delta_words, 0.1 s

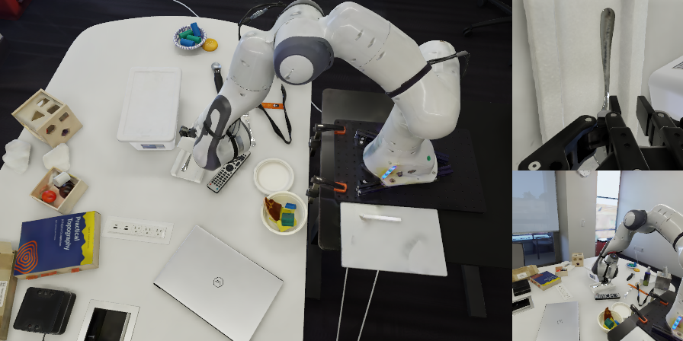R -232 1119 670, -44 89 14, -84 -46 27, 22. Camera 1176, 0 89 45, 100 -1 0

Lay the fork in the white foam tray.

R right 76 up 30 away 40 tipnear 1 ccw 10 tipright 11 open 7
